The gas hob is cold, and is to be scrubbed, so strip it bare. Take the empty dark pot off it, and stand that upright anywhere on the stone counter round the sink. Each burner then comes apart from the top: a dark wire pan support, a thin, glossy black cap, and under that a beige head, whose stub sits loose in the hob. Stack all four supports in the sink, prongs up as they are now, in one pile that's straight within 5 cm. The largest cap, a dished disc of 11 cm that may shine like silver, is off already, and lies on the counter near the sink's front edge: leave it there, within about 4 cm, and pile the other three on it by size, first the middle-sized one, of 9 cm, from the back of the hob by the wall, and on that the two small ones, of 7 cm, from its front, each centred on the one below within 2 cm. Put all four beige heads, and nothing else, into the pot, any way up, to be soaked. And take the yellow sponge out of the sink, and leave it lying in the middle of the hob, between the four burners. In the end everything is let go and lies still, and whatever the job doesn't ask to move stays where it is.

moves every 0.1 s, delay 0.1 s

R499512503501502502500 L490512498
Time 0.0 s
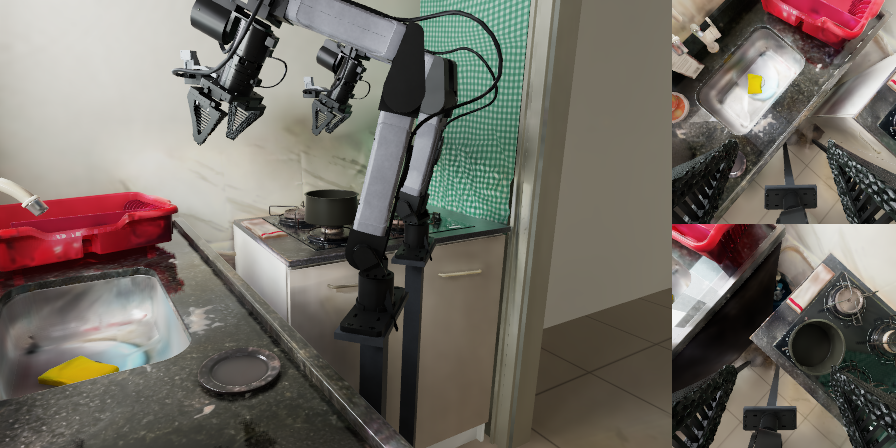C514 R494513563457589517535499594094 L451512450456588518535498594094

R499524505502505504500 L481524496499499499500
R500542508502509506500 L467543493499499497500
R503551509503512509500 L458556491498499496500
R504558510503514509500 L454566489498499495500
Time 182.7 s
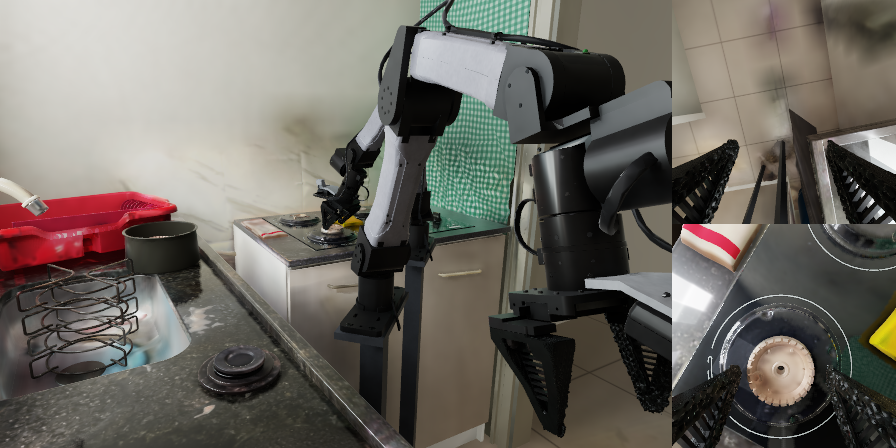C514 R501586590464590524555500584086 L554557322510595469404500471093

R499506497
R499504498
R500503499
hold
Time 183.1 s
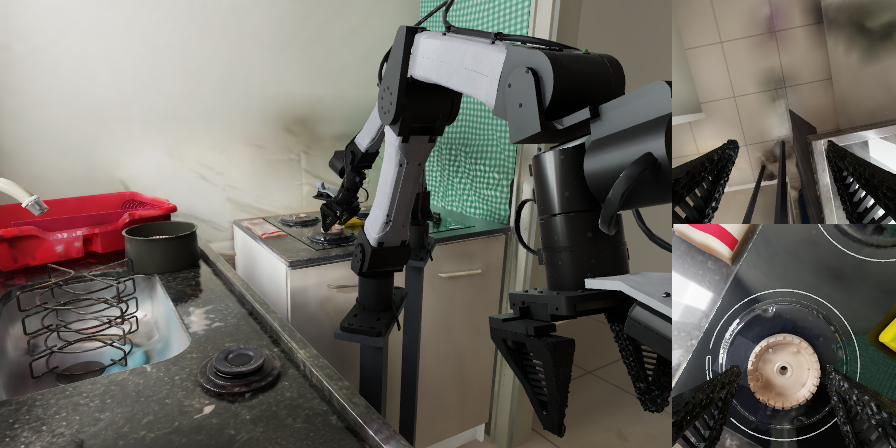C514 R501587590465591523556500583086 L554557322510595469404500471093

hold
hold
hold
hold
R500500499499499500472
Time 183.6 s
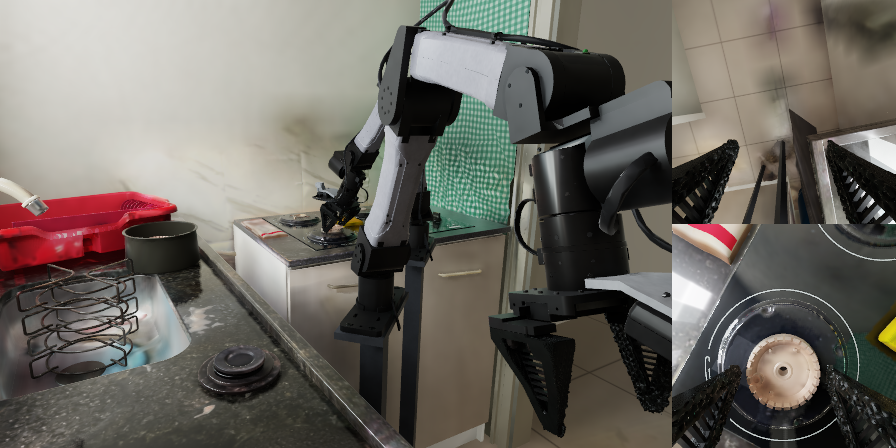C514 R501587590465591523556500583086 L554557322510595469404500471093

R500500500499499500472
R500500500500500500486
R499500500500499500487
R500500500500500500487
R494485508504500503490
R488470516508500506490
R488460516508499506490
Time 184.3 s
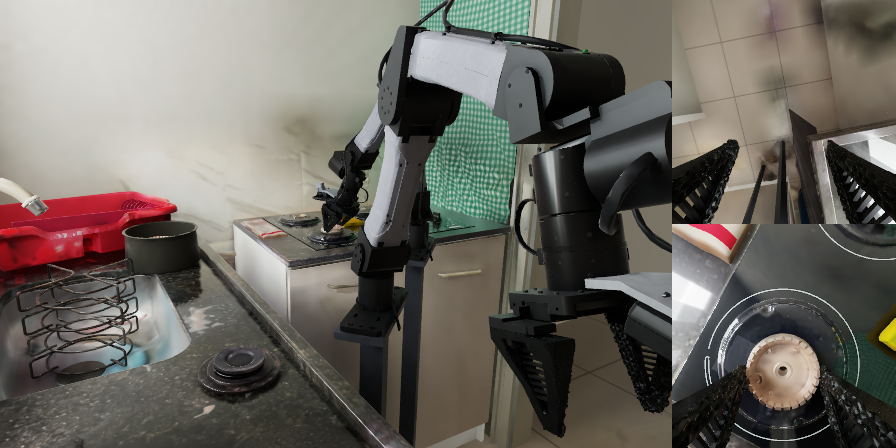C514 R501587590465591524556500583072 L554557322510595469404500471093

R488451515508498506490
R483438508508494507490
R478430502508489507490
R464439479505485507490
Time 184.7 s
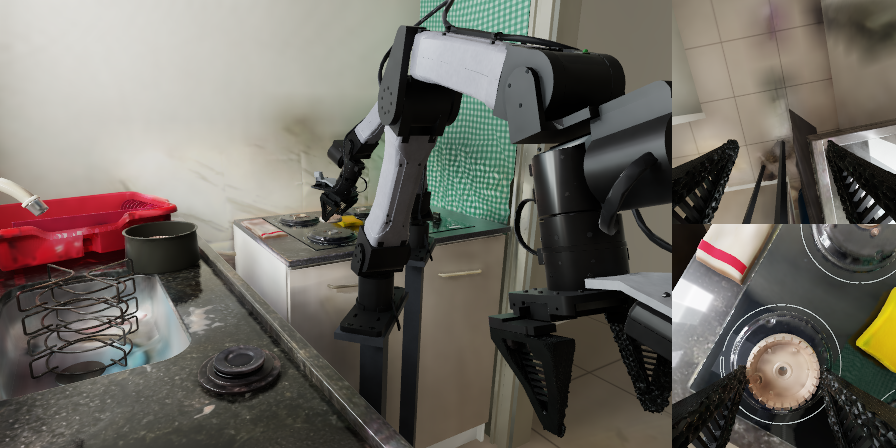C514 R499575591464590524553499585072 L554557322510595469404500471093

R453451459503482506490
R448467444500482504490
R448474444499486504490
R447474449500489505490
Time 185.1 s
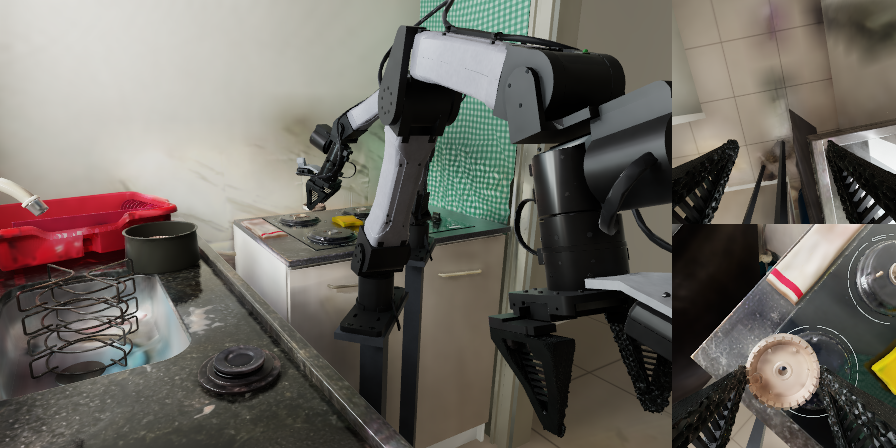C514 R483566573458590513531501595072 L554557322510595469404500471093

R447476451501491505490
R446480453501491504490
R447483453500491503490
R446482454501491503490
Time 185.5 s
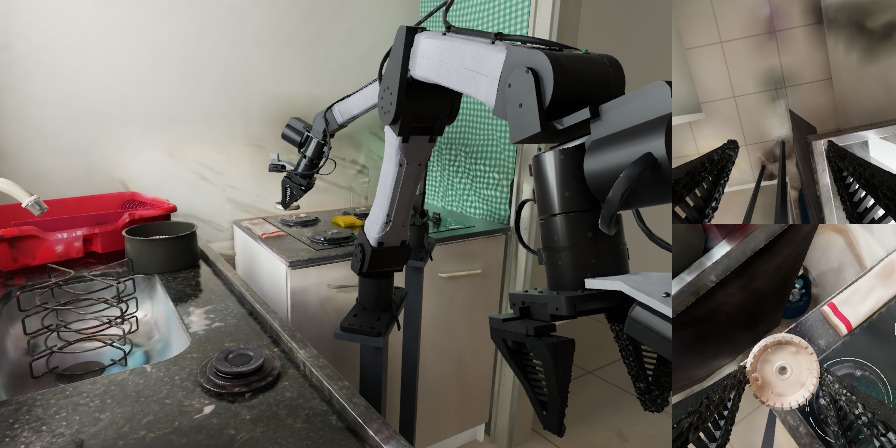C514 R465562554454589505514502599072 L554557322510595469404500471093

R445481453501491503490
R444480453501491504490
R444480453501490505490
R443480453501490505490
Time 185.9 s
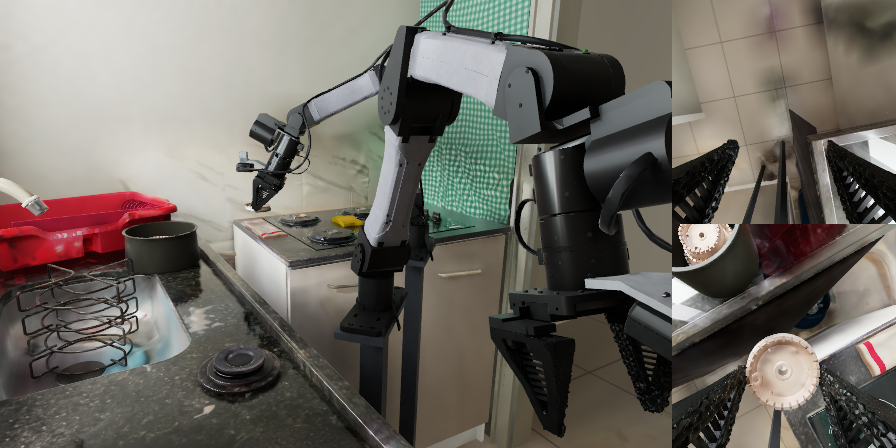C514 R447559536453588498498502600072 L554557322510595469404500471093

R443480452501489505490
R443480452501489505490
R444480452500489505490
R453481460500491505490
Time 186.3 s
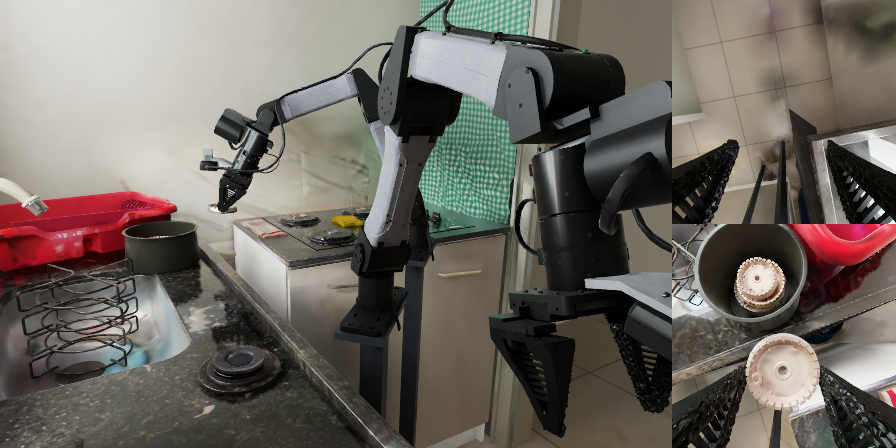C514 R431557521452587492485501599072 L554557322510595469404500471093

R461483468500492505490
R477485482501495504490
R487487493501497504490
R495488499501499503490
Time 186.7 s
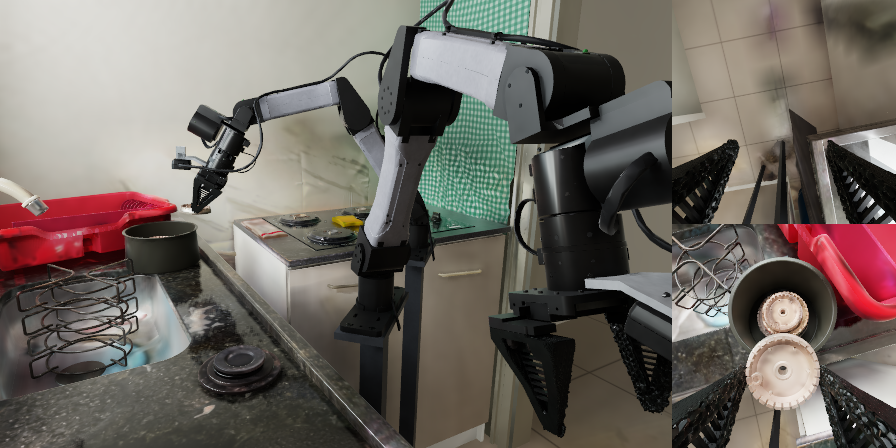C514 R420555511451586488478501598072 L554557322510595469404500471093

R496489500
R496489500
R496489500
R496491500
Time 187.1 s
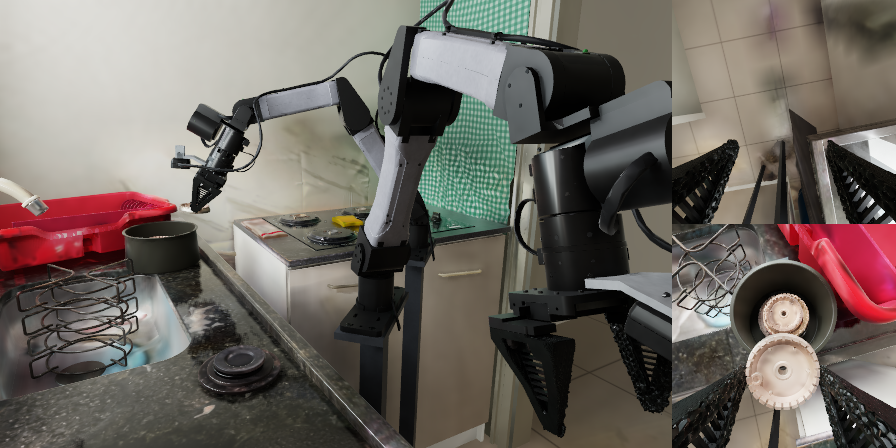C514 R420554510450586488478501597072 L554557322510595469404500471093

R498494500
R499497500
hold
hold
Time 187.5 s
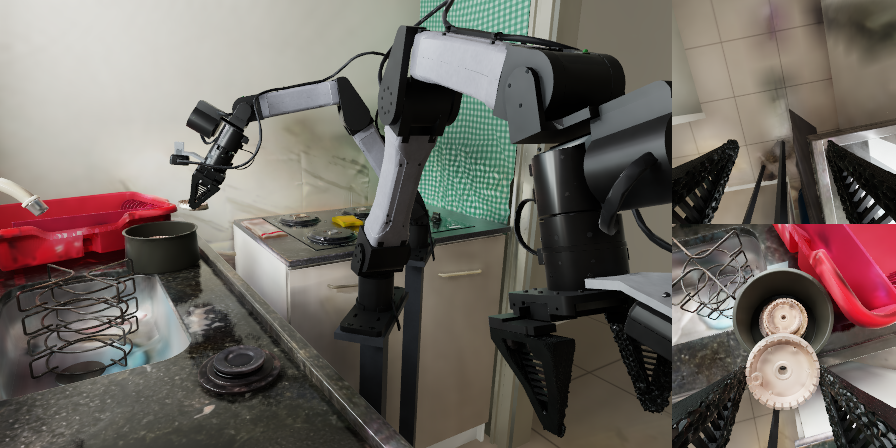C514 R419553510449585488477500597072 L554557322510595469404500471093

hold
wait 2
R487502497499500501490
R473504494499500503490
R457508491499500505490
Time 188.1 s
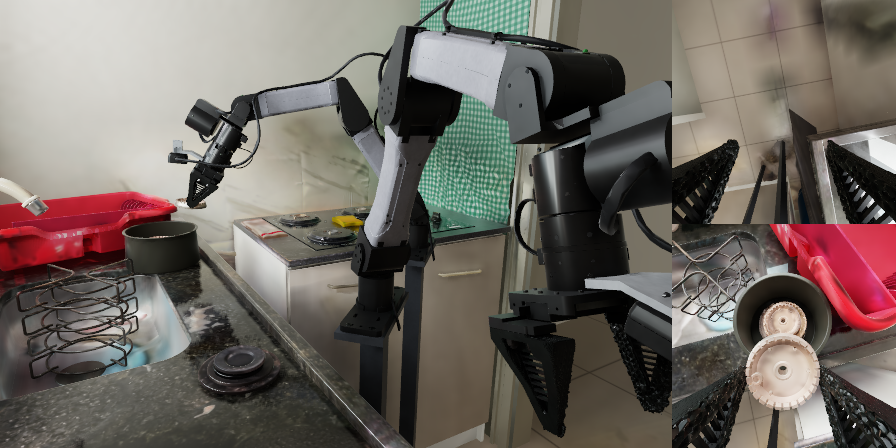C514 R415551510447584488477500597072 L554557322510595469404500471093

R451512488499500505490
R462520490499500501490
R474525493499501498490
R490529497500501495490
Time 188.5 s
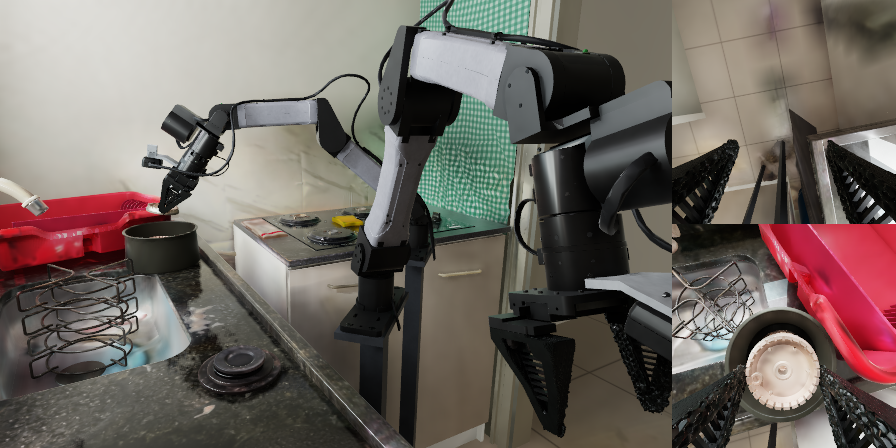C514 R401557506445583487476499597072 L554557322510595469404500471093

R498530499500501494490
R502530500500501494490
R500529499500501496490
R498521499
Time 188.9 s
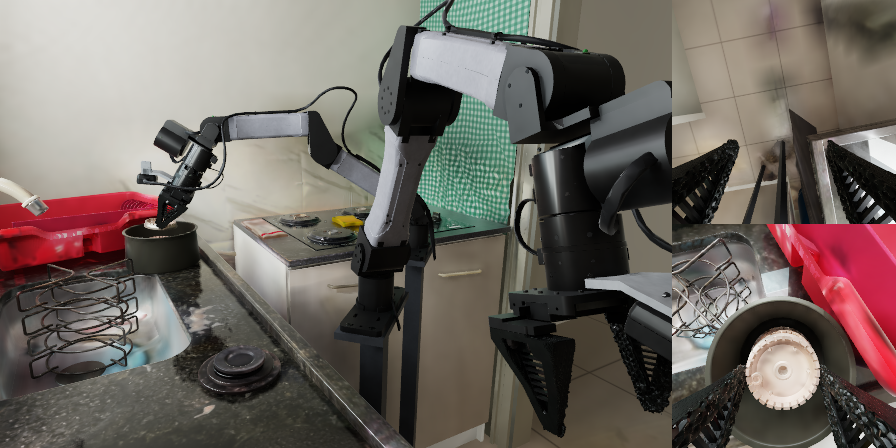C514 R400565506449585487476500597072 L554557322510595469404500471093

R497515499500501499490
R498513500
R498508500
R498506500
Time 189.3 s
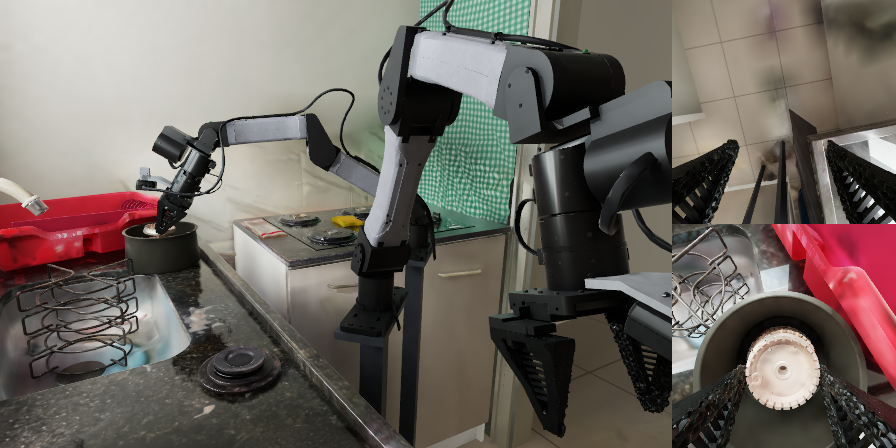C514 R400567506450585488476500597072 L554557322510595469404500471093

R499506500
R499506500
R499507500
R500507500
R502508500
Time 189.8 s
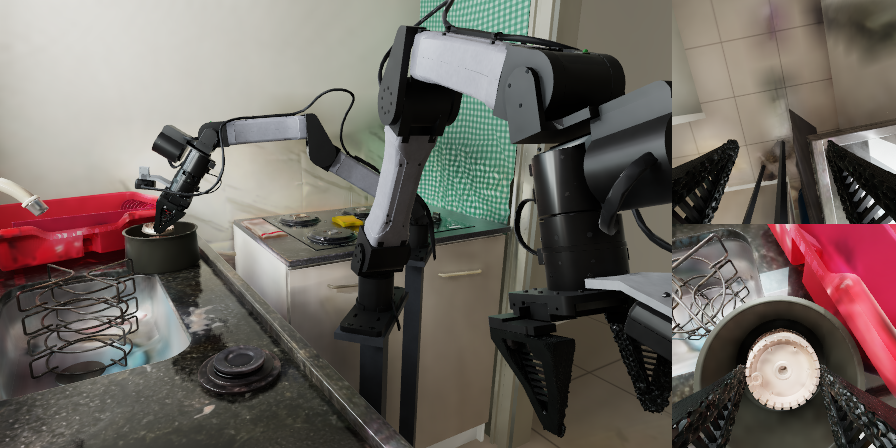C514 R399566506448585488476499597072 L554557322510595469404500471093

R502508500
R502507500
R501503500
hold
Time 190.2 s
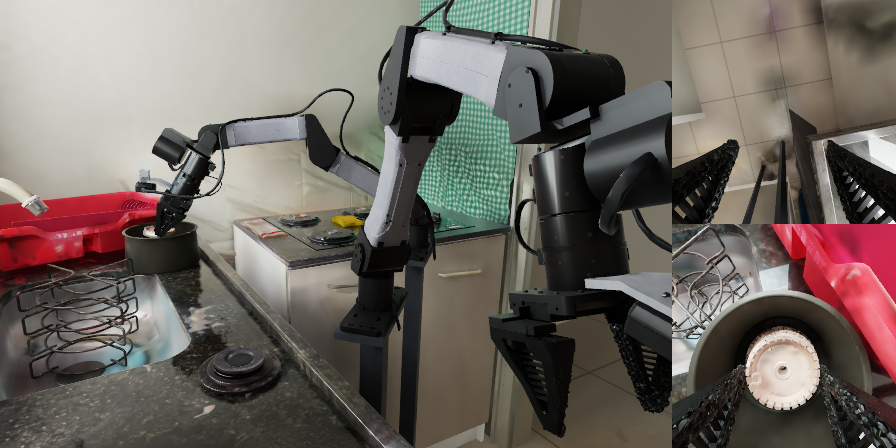C514 R400568506449585488477500597072 L554557322510595469404500471093

hold
hold
R500500500500500500515
R500500500500500500515
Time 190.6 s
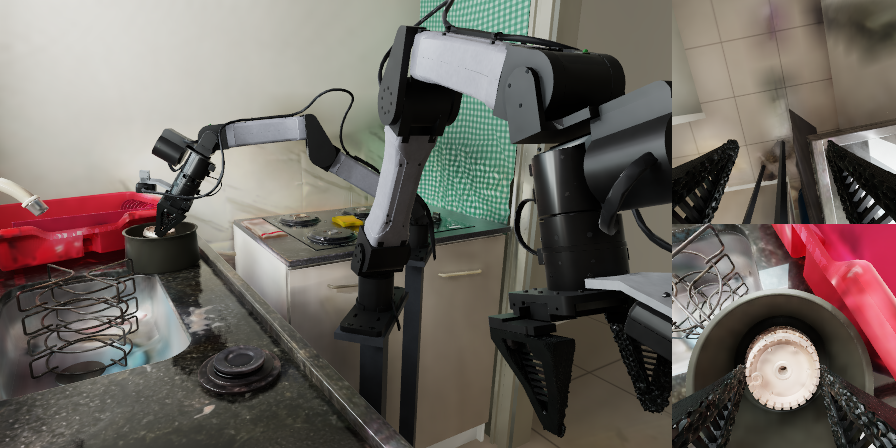C514 R400569506450585488477500597075 L554557322510595469404500471093

R500499500500500500511
hold
hold
hold
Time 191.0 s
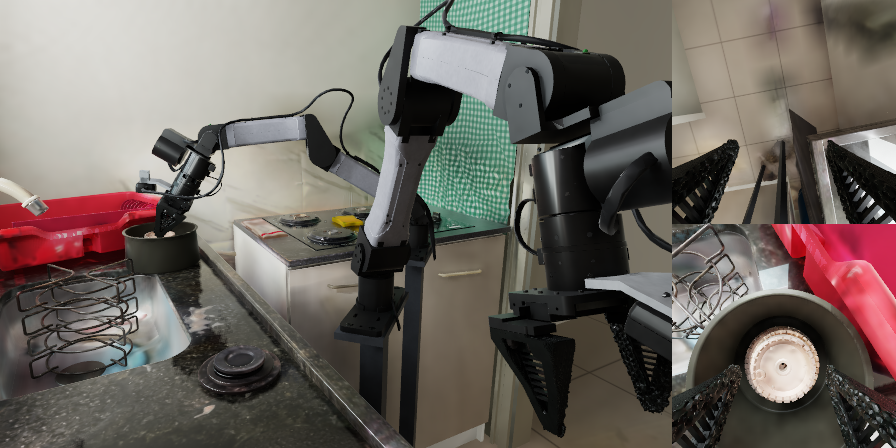C514 R400569506449585488477500597086 L554557322510595469404500471093

R495486499499500504500
R490473499499500507500
R516475503499501501500
R543480508500501494500
R558472515500502496500
R551445519499503506500
